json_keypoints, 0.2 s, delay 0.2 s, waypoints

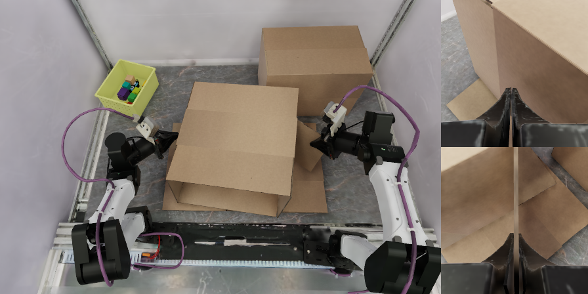R 284 -197 202, 47 74 -49, 84 -54 -1, 2. L 284 232 174, 73 -68 -7, -68 -74 1, 0. Camera -166 -6 977, 46 10 -88, 13 -99 -4
{"right": {"points": [228.4, -286.0, 260.7, 275.0, -191.3, 202.4, 293.7, -203.3, 202.1]}, "left": {"points": [195.4, 312.9, 181.9, 276.8, 224.5, 173.8, 290.3, 239.2, 173.5]}}

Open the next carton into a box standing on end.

{"right": {"points": [229.2, -286.1, 261.0, 275.5, -192.1, 201.7, 293.1, -203.3, 201.3]}, "left": {"points": [202.2, 295.5, 183.8, 284.7, 208.2, 176.3, 298.1, 223.1, 176.3]}}
